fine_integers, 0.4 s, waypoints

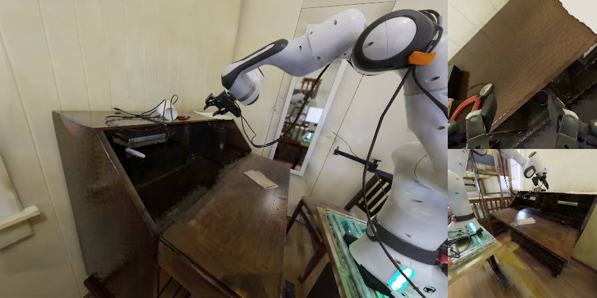R 792 -270 309, 74 -17 -65, -55 -71 -44, 66. Camera 391 488 385, 32 -89 -32, -91 -38 17
79204,-27002,30905,-24781,11089,-12318,6584

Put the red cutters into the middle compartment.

83343,-22352,32027,-26804,9594,-13247,8798
